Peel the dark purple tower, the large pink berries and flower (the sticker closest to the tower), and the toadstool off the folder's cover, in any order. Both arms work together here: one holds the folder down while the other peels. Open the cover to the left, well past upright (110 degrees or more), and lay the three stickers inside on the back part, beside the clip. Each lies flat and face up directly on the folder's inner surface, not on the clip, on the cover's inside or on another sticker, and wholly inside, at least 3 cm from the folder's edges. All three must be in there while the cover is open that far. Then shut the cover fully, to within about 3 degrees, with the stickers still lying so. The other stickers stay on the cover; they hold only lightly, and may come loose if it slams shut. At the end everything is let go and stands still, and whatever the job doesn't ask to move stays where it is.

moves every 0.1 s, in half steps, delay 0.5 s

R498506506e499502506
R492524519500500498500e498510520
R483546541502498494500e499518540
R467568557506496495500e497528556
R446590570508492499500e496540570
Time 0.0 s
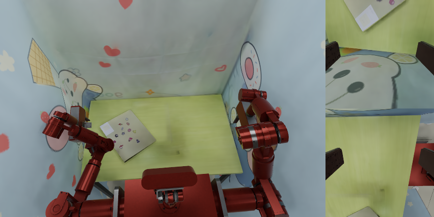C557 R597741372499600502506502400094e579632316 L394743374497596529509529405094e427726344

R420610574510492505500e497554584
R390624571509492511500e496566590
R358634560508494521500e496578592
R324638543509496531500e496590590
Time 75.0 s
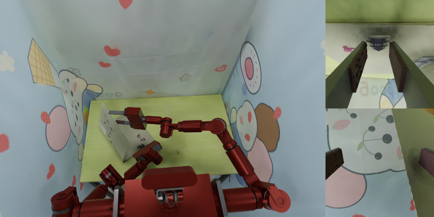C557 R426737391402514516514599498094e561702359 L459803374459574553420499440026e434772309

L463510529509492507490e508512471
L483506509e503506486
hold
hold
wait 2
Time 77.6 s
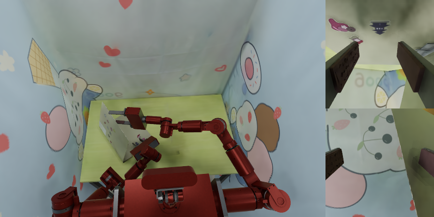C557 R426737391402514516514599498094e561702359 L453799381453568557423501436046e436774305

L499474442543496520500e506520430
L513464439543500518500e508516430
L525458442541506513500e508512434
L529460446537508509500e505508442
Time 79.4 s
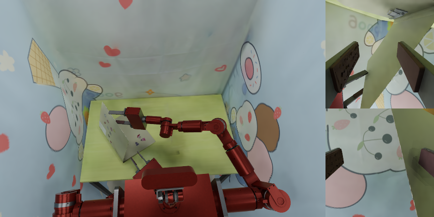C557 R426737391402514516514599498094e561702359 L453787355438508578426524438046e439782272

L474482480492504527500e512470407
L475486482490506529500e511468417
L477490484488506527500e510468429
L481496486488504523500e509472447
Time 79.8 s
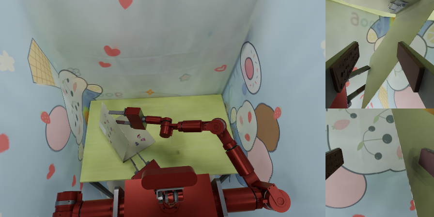C557 R426737391402514516514599498094e561702359 L452784353440505580422519440046e441781259

L491500491493502515500e505482468
L496500496498502506500e501494488
hold
hold
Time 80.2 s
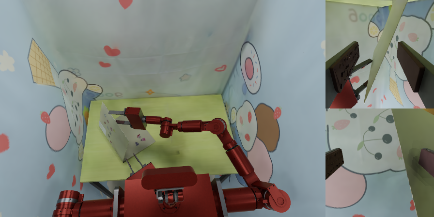C557 R426737391402514516514599498094e561702359 L447779349443498582418497443046e443775241

hold
hold
L499494508502502502500e498500500
L496474526506510504500e492502495
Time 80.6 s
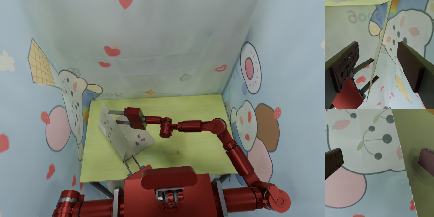C557 R426737391402514516514599498094e561702359 L445779348444497583418491444046e444772235

L492452544511518507500e485502491
L490438551513520509500e481504488
L488432549513522513500e479504488
L491440535511520513500e481502488
L494462520507512509500e487500491
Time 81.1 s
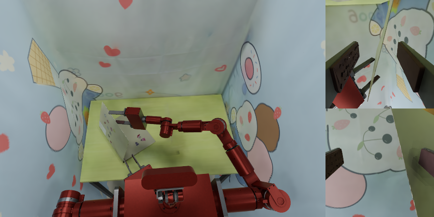C557 R426737391402514516514599498094e561702359 L446778349446495584417490446046e443772235

L495486508e496500498
hold
hold
hold
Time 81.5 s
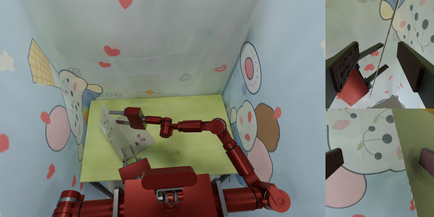C557 R426737391402514516514599498094e561702359 L444765359460484590410488458046e440773233

hold
L450496472501484484500e504488482
L359494412508456456500e512466455
L344500393508450453500e512460449
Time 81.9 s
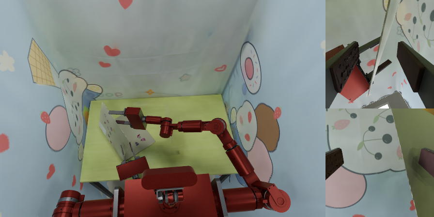C557 R426737391402514516514599498094e561702359 L443761361463481591409486461046e439771231

L423504441504474476500e506478472
L487502489500496496500
hold
hold
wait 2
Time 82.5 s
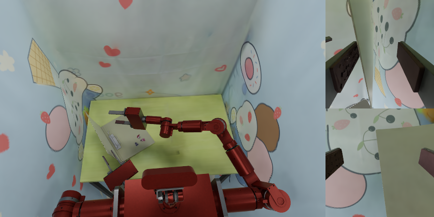C557 R426737391402514516514599498094e561702359 L418761345437489577423511438046e440767225

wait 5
L547500536497516514500e495512516
L638502596492544544500e486536543
L658504600492550549500e486538551
L578502547496524524500e492520525
L515500509500504504500
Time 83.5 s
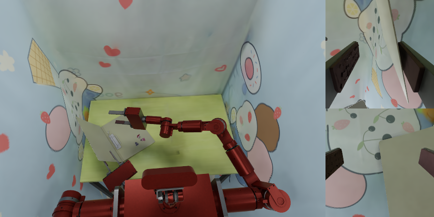C557 R426737391402514516514599498094e561702359 L419761345437489577422511438046e440768226

hold
hold
hold
hold
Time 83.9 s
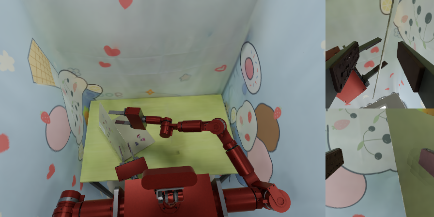C557 R426737391402514516514599498094e561702359 L442762360462481591409487460046e439772231

L500508496500498498500e500500502
L503530484495492494500e508500505
L507554468489484489500e515498507
L510566455487478487500e523496512
L510564449487476489500e525496514
L510554451489480491500e521496512
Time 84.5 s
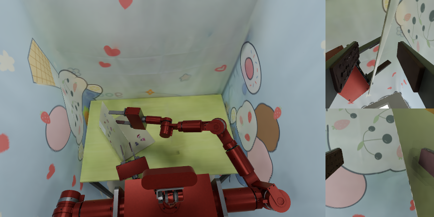C557 R426737391402514516514599498094e561702359 L442762361463481591409486460046e439773232

L507534466492488495500e513496507
L503512486e506498502
hold
hold
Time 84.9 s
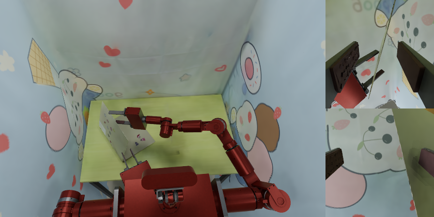C557 R426737391402514516514599498094e561702359 L444775352448493585415490448046e442772234

hold
hold
R533526515500502496500e521498510
R611586543501502492500e572502530
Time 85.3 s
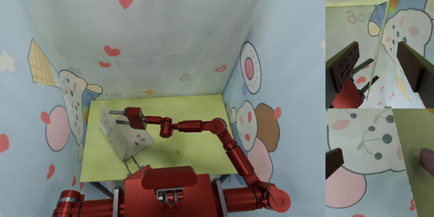C557 R426737391402514516514599498094e561702359 L445779347444497583418489444046e444772235

R675632549497500490500e609512539
R650616525493498491500e592512528
R570552508494500496500e541506511
R514510501
hold
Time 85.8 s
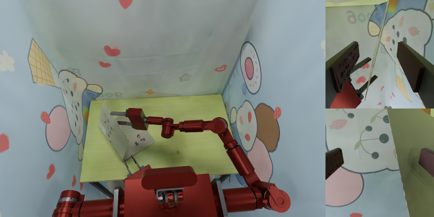C557 R432742393402516516516599499094e565701360 L445779347444497583418489444046e444772235

hold
hold
R502504502e500500500
R503518506500504496500e494500499
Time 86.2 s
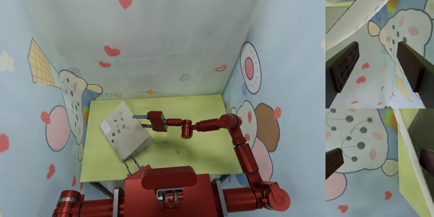C557 R455760398403521515521598496094e579703365 L445779347444497583418489444046e444772235

R505536512499508490500e488498497
R507550517497510488500e480498494
R513562515497512486500e476500494
R517572513496512482500e475498492
R519576510494512479500e473498492
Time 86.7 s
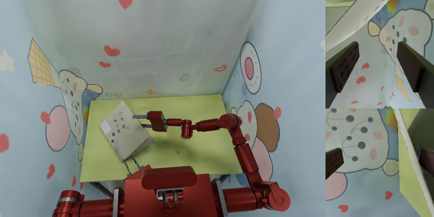C557 R455761399404522516522598496094e578703365 L445779347444497583418489444046e444772235

R522576506494512479500e471498490
R524572500494510479500e473498490
R524566496496508482500e477498490
R521554494495506486500e479500492
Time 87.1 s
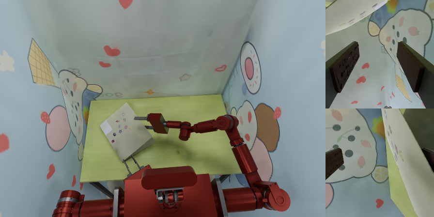C557 R457773401408531522530595492094e575703364 L445779347444497583418489444046e444772235

R515540493495504488500e485498493
R508522497497502492500e490498497
R504506498e498500500
hold
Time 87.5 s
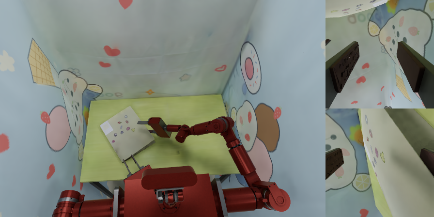C557 R463790402417547528545588485094e569703362 L445779347444497583418489444046e444772235

hold
hold
hold
R505502508 L500500500500500500540
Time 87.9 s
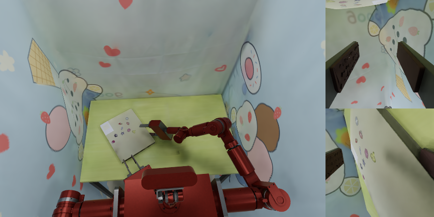C557 R465795401420553528550585482094e566702361 L445779347444497583418489444046e444772235

R509502515 L500500500500500500540
R512500521 L500500500500500500532e483516515
R514500521 L500500500500500500512e478522520
R515500517
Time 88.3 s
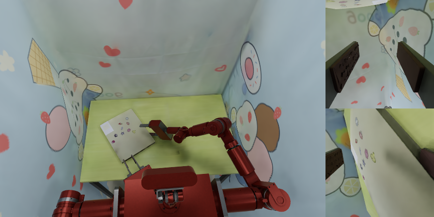C557 R465795401420553529550585482094e567703361 L445779347444497583418489444046e444772235

R513492511
R511486507
R511486507 Le476522524
R509486507 Le474524528
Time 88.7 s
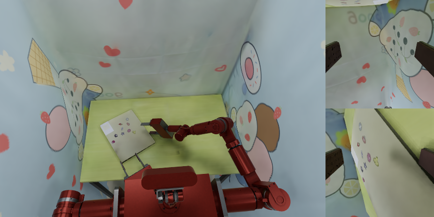C557 R467795405420553529550585482094e570704362 L445780347444497583418489444094e443773236

R510486505
R508488505
R508490505
R506490502 Le480518522
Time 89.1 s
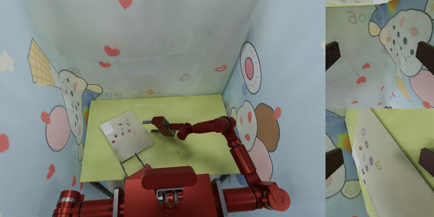C557 R470794407420553529550585482094e572703363 L445779347444497583418489444094e441774237

R506490502 Le480518524
R506492504
R506494504
R504494502
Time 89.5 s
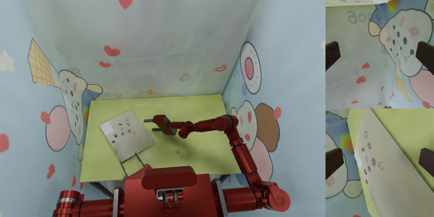C557 R472791408420553529550585482094e575701363 L445779348444497583418490444094e439776240

R504494502
R504494502 Le489510515
R502496500 Le491510515
R502496500
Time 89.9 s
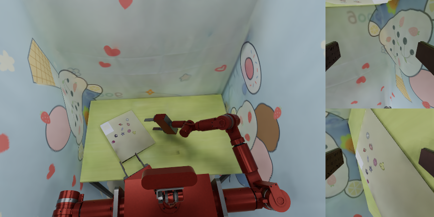C557 R473789409420553529550585482094e576700364 L445779347444497583418490444094e437778242

R504496502
R504496502
R502496500
R502496502
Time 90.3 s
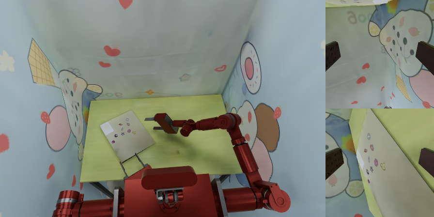C557 R474788409420553529550585482094e577699364 L445779347444497583418489444094e436779243

R502496502
R504496502
R504496502
R502496502
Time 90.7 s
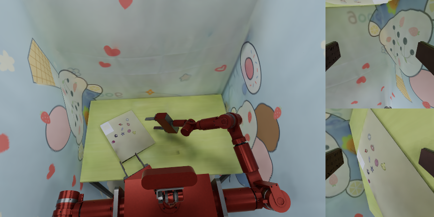C557 R474787409420553529550585482094e578698364 L445779347444497583418489444094e435779244

R502496500
hold
Le495504510
Le495504508
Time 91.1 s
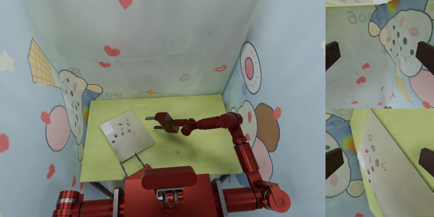C557 R475787410420553529550585482094e579698364 L445779347444497583418489444094e435779244

hold
hold
hold
hold
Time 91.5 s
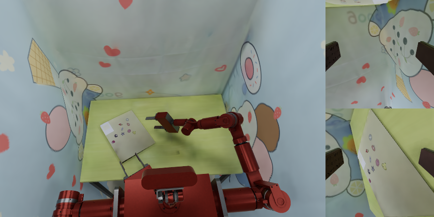C557 R475786409420553529550585482094e579697364 L445779347444497583418489444094e435779244

hold
hold
hold
hold
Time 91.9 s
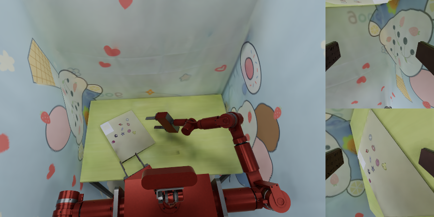C557 R475786409420553529550585482094e579697364 L445779348444497583418489444094e435780245

hold
hold
hold
hold
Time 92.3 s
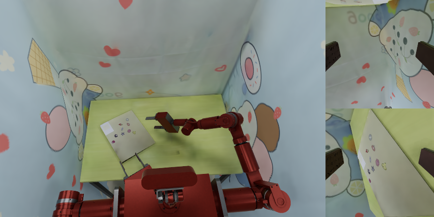C557 R475786409420553529550585482094e579697364 L445779347444497583418489444094e435780245

hold
hold
hold
hold
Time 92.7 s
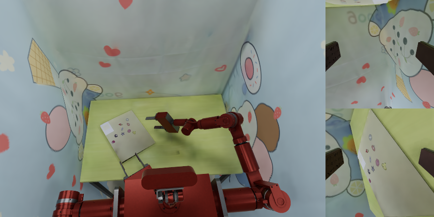C557 R475786409420553529550585482094e579697364 L445779347444497583418489444094e434780245

done
